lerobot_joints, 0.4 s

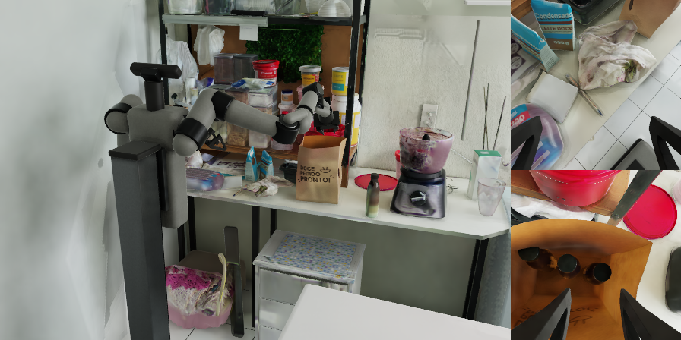R joints -37 62 -6 -96 38 67 -28, 609 -434 310, 62 2 -79, 23 -96 16, 40. L joints -7 18 -21 -147 47 89 20, 462 -7 243, 55 -50 -67, -68 -73 0, 89. Torso joints 699. Base. Camera -1258 -914 838, 86 37 -34, 40 -92 0
{"right_j1.pos": -36.7, "right_j2.pos": 61.6, "right_j3.pos": -5.8, "right_j4.pos": -96.3, "right_j5.pos": 38.0, "right_j6.pos": 66.7, "right_j7.pos": -27.6, "right_grip.pos": 45, "left_j1.pos": -7.1, "left_j2.pos": 18.0, "left_j3.pos": -21.2, "left_j4.pos": -146.6, "left_j5.pos": 47.0, "left_j6.pos": 89.4, "left_j7.pos": 19.5, "left_grip.pos": 99, "t1.pos": 698.9, "forward.pos": 0.0, "left.pos": 0.0, "turn_left.pos": 0.0}

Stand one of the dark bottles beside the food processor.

{"right_j1.pos": -39.2, "right_j2.pos": 58.0, "right_j3.pos": -8.4, "right_j4.pos": -92.8, "right_j5.pos": 34.4, "right_j6.pos": 67.1, "right_j7.pos": -26.4, "right_grip.pos": 45, "left_j1.pos": -7.1, "left_j2.pos": 18.0, "left_j3.pos": -21.2, "left_j4.pos": -146.6, "left_j5.pos": 47.0, "left_j6.pos": 89.4, "left_j7.pos": 19.5, "left_grip.pos": 100, "t1.pos": 698.9, "forward.pos": -0.1, "left.pos": -0.2, "turn_left.pos": 0.0}
